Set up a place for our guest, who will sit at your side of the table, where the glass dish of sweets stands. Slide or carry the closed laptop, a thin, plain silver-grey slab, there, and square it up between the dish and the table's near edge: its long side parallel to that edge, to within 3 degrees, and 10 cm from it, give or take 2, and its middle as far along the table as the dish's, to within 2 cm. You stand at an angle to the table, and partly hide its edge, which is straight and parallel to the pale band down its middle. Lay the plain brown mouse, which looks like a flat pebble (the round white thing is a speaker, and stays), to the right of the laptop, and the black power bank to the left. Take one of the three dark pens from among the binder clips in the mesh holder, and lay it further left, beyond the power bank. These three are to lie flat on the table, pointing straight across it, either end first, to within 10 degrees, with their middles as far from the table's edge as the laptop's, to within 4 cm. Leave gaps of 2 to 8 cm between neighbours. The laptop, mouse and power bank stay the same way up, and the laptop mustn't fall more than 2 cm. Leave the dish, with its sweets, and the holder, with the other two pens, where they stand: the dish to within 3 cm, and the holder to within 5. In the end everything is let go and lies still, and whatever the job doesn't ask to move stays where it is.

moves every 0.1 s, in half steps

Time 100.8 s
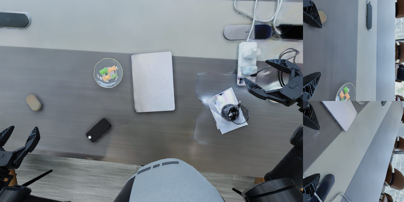C594 R582643280446557562575500566092e587625165 L363643225500560580600503497093e428632131

L510508495498504499500
L521518492494510500500
L546538481487520500500
L563554471483530501500
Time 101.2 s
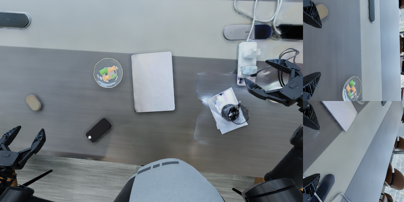C594 R582643280446557562575500566092e587625165 L370648223508564576599503487093e428630127

L581570462479536502500
L591580457476540503500e499462429
L598584455475544505500e495456427
L596584452475544507500
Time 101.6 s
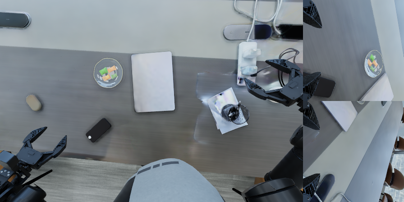C594 R582643280446557562575500566092e587625165 L386661216524574563592502462093e429625116

L596584454474544509500
L598582455476544509500
L590572459480540511500
L581564462484536510500
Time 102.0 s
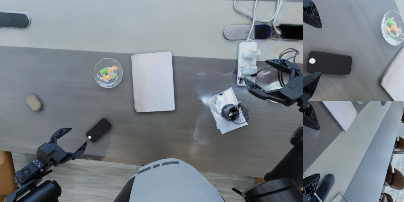C594 R582643280446557562575500566092e587625165 L405678206533586539575501434093e427618108

L558544474489526507500
L539530483493516504500
L519514493498508501500
L509504499
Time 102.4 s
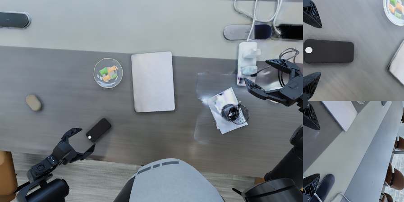C594 R582643280446557562575500566092e587625165 L412683203535588532568500427093e426616106

hold
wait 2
L504510501
L509518505
L515536511
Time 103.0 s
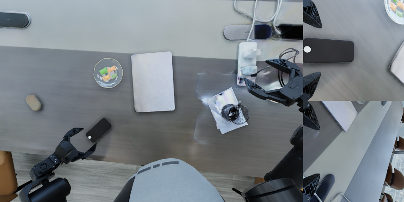C594 R582643280446557562575500566092e587625165 L413685204535588532568500427093e426616106

L522548517500502500500
L524546516
L521538515
L514524510
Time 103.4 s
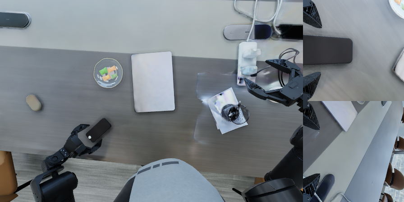C594 R582643280446557562575500566092e587625165 L417694207535588531567500426093e427619109

L508514507
L503504505500500500460
L501500502500500500460
L499500502500500500464
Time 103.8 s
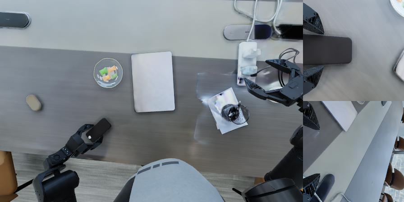C594 R582643280446557562575500566092e587625165 L417696207535588531567500426068e427620109

L501500502500500500481
L501500502500500500486
L499500502500500500486
L500500500500500500486
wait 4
L499490502
L499480502
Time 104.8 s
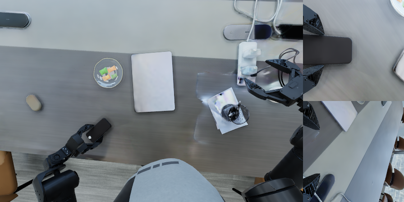C594 R582643280446557562575500566092e587625165 L418695207535588531567499426066e427620110

L476468509502490501490
L452464514501480502490
L416472527501464502490
L390482537502454501490
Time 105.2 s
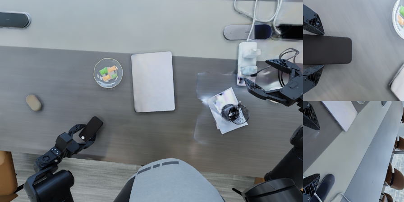C594 R582643280446557562575500566092e587625165 L409690209530589535577499436066e427621111

L373490540502448501490
L368492541502446501490
L370494542503446503490
L373494540503446503490
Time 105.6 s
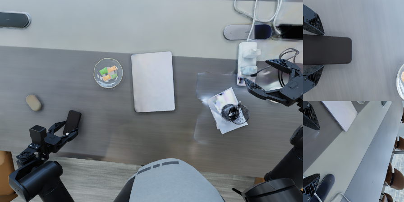C594 R582643280446557562575500566092e587625165 L380690217512589544597499475066e425628124

L398504533502458501490
L415514530502470501490
L449522518502484501490
L472524508502494501490
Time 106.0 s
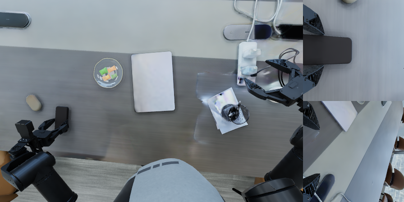C594 R582643280446557562575500566092e587625165 L367694222504589546600500492066e422631134

L489518503
L493508502
L495498503
L496498501
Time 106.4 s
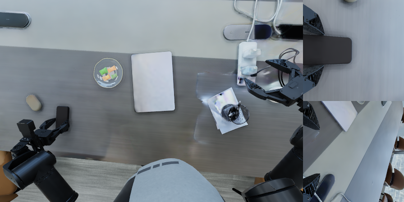C594 R582643280446557562575500566092e587625165 L366696222504588547600500493066e422631135

L496498501
L496498501
L496498501
L496498501
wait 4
R493504502500496500500 L500498500500500500523
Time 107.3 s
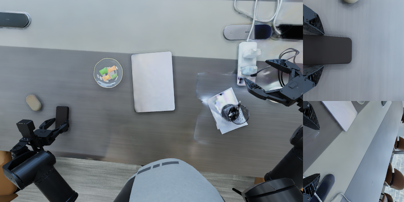C594 R582643280446557561575500566092e587625165 L365696222503588547600500493067e422631135

R484508505498492499500 L500498500500500500523
R465518512497482497500 L500496500500500500519
R451526516495472494500e556478523 L501496498500500500508
R437534520494466494500e566474537 L501488496
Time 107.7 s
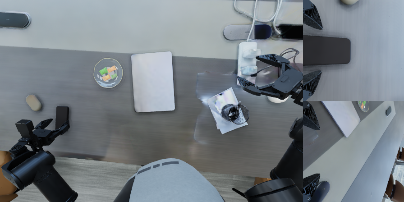C594 R576645282440559554567499574092e592623168 L365695222503588547600500493088e422631135

R434542517492462491500 L502480494
R429542520494462492500 L512464493
R428540522494462492500 L523452492500504500500
R426538523494460492500 L558456501502510499505
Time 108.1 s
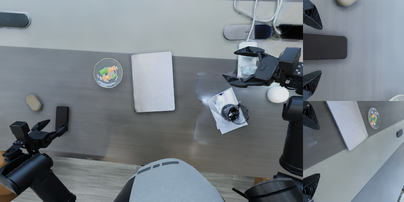C594 R560655287432566531541500591092e603620182 L369686222504588548600500491088e422630132

R428538524496460493500 L585468503504512499505
R430538524497462491500 L620488510507516498500
R430538523497462491500 L640504514509518497500
R430536524499462491500 L650508515509520497500
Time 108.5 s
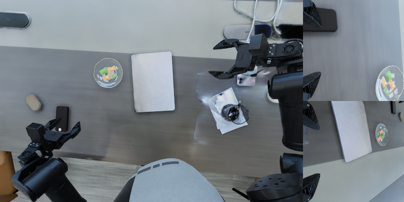C594 R546662291430571510515500599092e607618201 L391683225509585553598501481092e432631126

R432538525499462491500 L650506515507520496500
R430538524501462490500 L650506515508520494500e541488460
R431536527501462490500 L650506517508520494500e533484460
R430536524501462490500 L649506512508522494500
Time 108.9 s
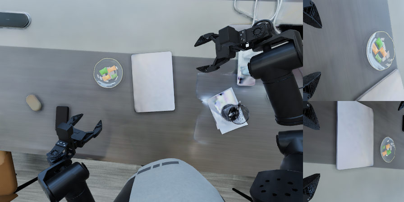C594 R534670295434575494491500600092e604617218 L415683229517581556595501470092e440630120

R431536527501462490500 L650504515509522492500
R429534528502462492500 L651506511507520492500
R428534530502462492500 L653504513508520494500e506490481
R434536526502466492500 L650506515509520492500e493492488
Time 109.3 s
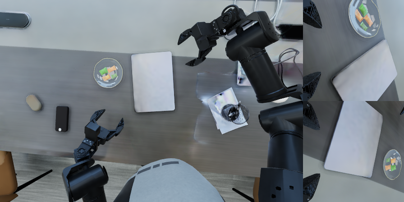C594 R519679300445580476461500592092e588616237 L447683234528576559590501456092e446628116

R437536522504470493500e424482569 L648508510506522494500
R450542512502480494500e443484549 L624518511504518495500
R463546503501488496500 L606526516504514493500
R478548495501494498500 L568536517501508496500e492510519
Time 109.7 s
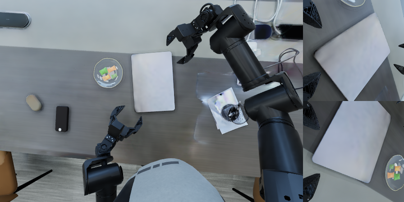C594 R510687302451582471449500586092e577615246 L469687237537572559585501447092e448629117

R483546493 L544542514e481512521
R491532495 L520534510
R493520496 L513524504
R496508501 L508512500
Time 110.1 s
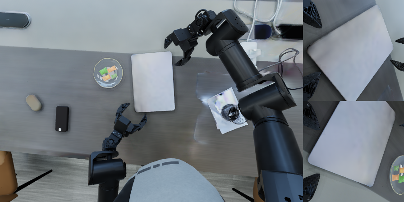C594 R508693301451582470449500586092e573615247 L472693239537573558584501446092e445631120

L507504498e490500499
L507502498e490498499
L503502497
L505500497
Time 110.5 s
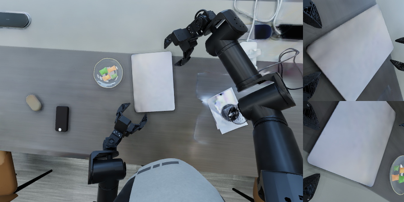C594 R508694301451582470448500586092e573615247 L473693240537572558584500446092e444631121

L505500497
L502500499
hold
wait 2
R499510496 L508512500
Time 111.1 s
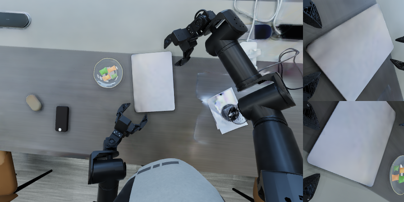C594 R508694301451582471448500586092e573615247 L473693239537573558584500446092e444631121

R497520491 L516522503
R497524489 L515524505
R497524489 L510520507e484504510
R497516491 L506514508e476504509
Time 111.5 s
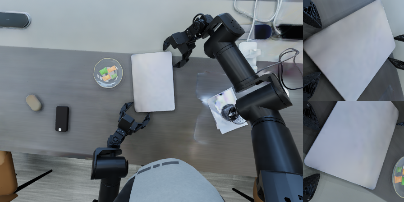C594 R507698300451582471448500586092e571616246 L476697241538572558584500446092e444631122

R497508491 L503510505
R498506493 L503504503
R498506493 L501504502502500499500
R496506493 L503502505
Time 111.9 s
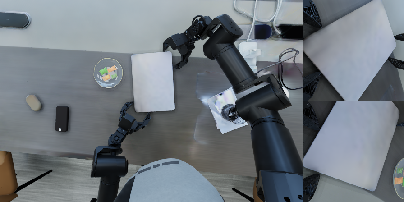C594 R506699299451582471448500586092e571616246 L476698241538572558584500445093e442632123

R494506492 L500500506e482500505
R493506489498498501500 L503496509e479502508
R490504484 L505490512504502499500
R489504482 L507484517507502498500
